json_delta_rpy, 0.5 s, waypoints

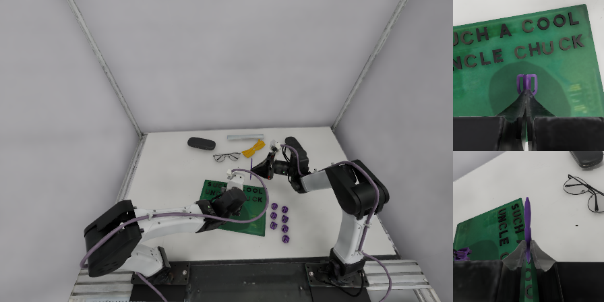R 377 -42 116, 31 95 -10, 89 -33 -32, 6. L 241 41 88, 74 -29 -61, -33 -94 4, 1. Camera -115 52 825, 64 3 -76, 1 -100 -3

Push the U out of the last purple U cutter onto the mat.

{"right": {"position": {"x": -1.9, "y": -117.3, "z": 19.5}, "rotation": {"roll": -0.2, "pitch": -0.1, "yaw": -3.8}, "grip": 0.00}, "left": {"position": {"x": -85.5, "y": -104.9, "z": -9.7}, "rotation": {"roll": 2.3, "pitch": 1.7, "yaw": -7.6}, "grip": 0.00}}
